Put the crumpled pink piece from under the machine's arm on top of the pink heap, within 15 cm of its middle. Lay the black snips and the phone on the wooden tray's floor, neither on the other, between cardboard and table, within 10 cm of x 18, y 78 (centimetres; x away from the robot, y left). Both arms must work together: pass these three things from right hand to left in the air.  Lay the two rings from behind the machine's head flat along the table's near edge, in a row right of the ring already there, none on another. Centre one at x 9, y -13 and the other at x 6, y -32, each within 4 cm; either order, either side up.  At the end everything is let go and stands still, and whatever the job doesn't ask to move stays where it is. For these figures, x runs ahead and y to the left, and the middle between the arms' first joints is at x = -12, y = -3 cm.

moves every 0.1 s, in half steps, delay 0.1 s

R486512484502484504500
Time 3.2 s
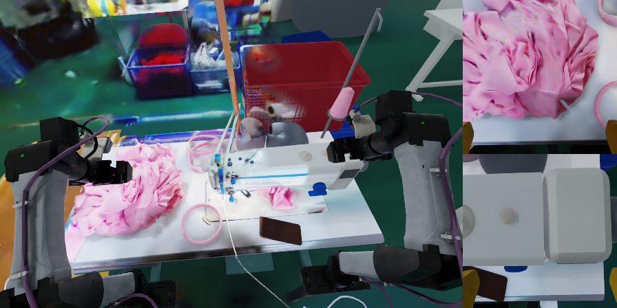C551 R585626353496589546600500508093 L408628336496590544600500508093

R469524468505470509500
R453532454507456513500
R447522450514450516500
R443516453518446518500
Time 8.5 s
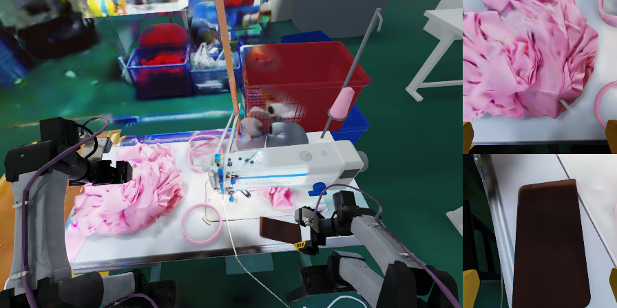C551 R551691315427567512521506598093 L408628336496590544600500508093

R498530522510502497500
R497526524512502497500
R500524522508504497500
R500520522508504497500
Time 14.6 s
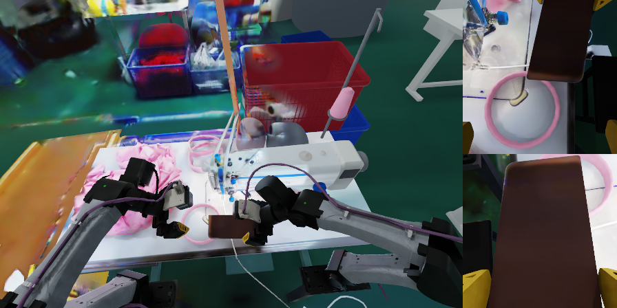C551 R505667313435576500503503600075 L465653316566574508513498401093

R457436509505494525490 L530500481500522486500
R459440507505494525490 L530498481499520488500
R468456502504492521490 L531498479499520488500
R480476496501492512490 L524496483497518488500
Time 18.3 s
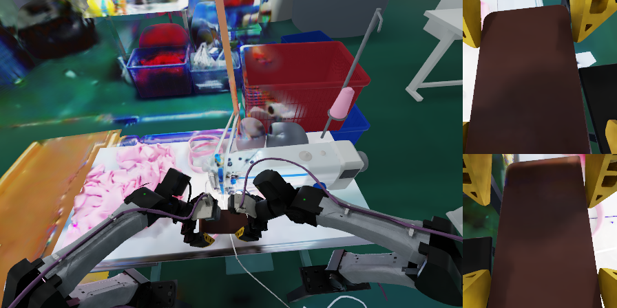C551 R499660314427568499500502600075 L484662313572569496497497400093

L499504508
L500500504502498500460
L500498502502498500460
L498498498500500500460
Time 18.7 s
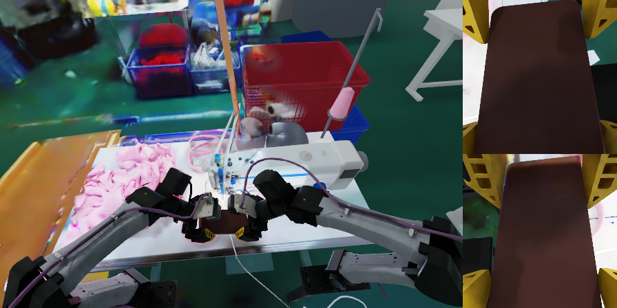C551 R499660314427568498499502600075 L484663314572570497498498400077

L498498498500500500460
L500498498500500500460
hold
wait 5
R502502500500502498518
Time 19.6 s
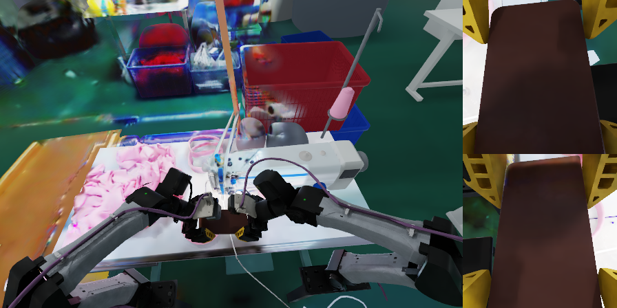C551 R499660314427568498499502600075 L484663313572570497498498400077

R502502500500502498518
R502502500500502500517
R504510500 L500494498
R504520498497502494500 L502492498
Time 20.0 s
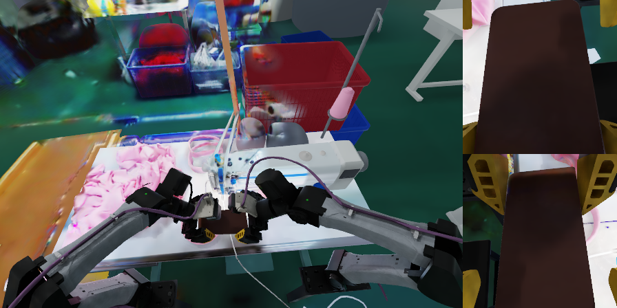C551 R499657315425566500500499600092 L483664314570571497499497400077

R504520498497502494500 L502492498
R504520498495500493500 L504492498
R534522500497506494500 L474488499500500496490
R563524499497512494500 L444484500501496494490
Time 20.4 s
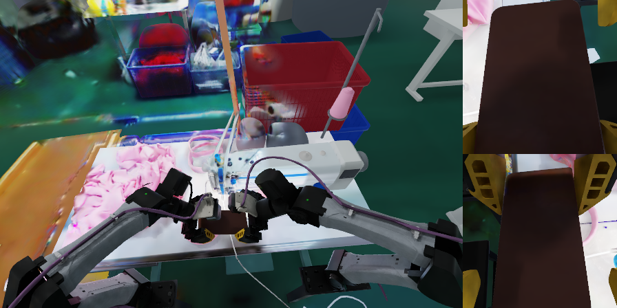C551 R500658315425566501501499600092 L481664314570571498500497400077

R584532503499526492500 L420484499501488494490
R592534506499538492500 L413490490501484494490
R581542509499548490500 L416504478497482494490
R575550514497554488500 L418512477495480493490
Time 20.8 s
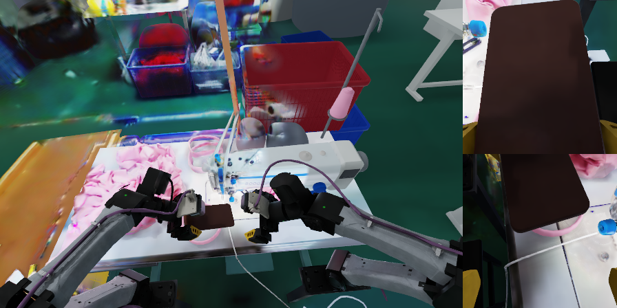C551 R510658316425565514515496599092 L468662316571570509513499401077

R572552520496558485500 L420514479495476493490
R570548522497560488500 L422512481497474492490
R568546520497560488500 L424512479497474492490
R570548518497562488500 L424512479497476490490
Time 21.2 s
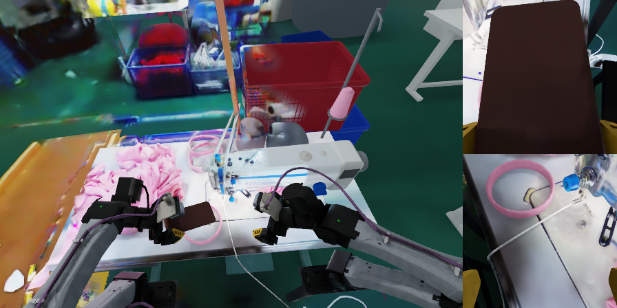C551 R519662319433566534541495591092 L453664315568570524533500406077

R574550522498562486500 L426510480497478490490
R576552523498564486500 L428510480497478490490
R580554523498564486500 L432508480497482488490
R580552523498564486500 L436508483496482485490
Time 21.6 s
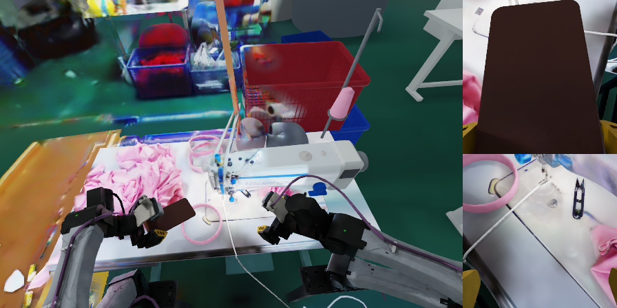C551 R527667322447568551564493576092 L437666315561570538551501414077

R582554523497564488500 L435506485496484485490
R582554523499564490500 L435498491500484486490
R582558523499564492500 L434490497501484488490
R582558525501564494500 L429482502503484488490
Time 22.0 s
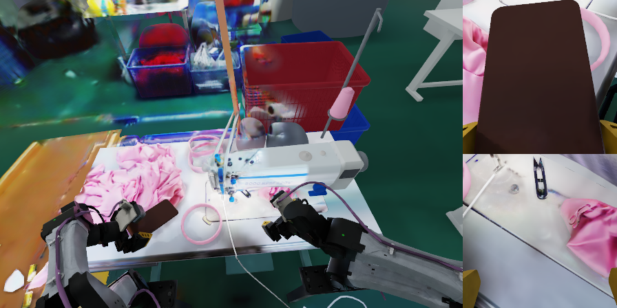C551 R537673326467569564585493552092 L421669314556569545565497424077

R577562529502562500500 L429480504503484490490
R575568531504562504500 L427482504501482488490
R559564533507552513500 L429484506501482488490
R544554535510542517500 L427486506499480488490
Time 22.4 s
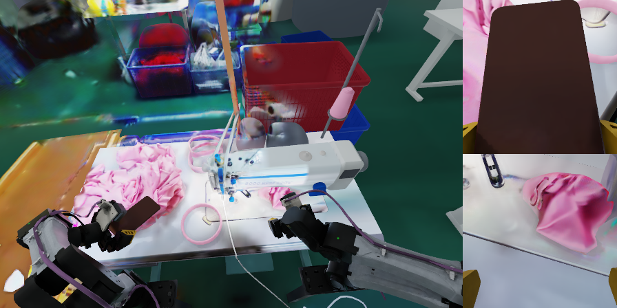C551 R545681329481569570595495531092 L409668316551569552573498432077

R525532527510528515500 L427484508499480488490
R514512518509516511500 L424484510499480488490
R507502511508510505500 L422486511499480488490
R511506507504508500500 L420488511499480488490
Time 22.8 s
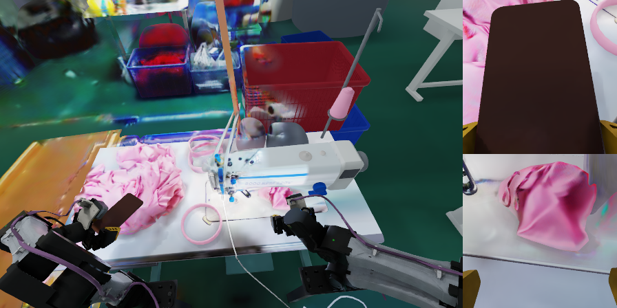C551 R547684332482566573597502522092 L395667318545568558580498440077

R516514504502508496500 L418488513499478488490
R518512502503506494500 L416486515499476488490
R516512500501506494500 L414486516500476486490
R512508501500504496500 L413488518500474486490
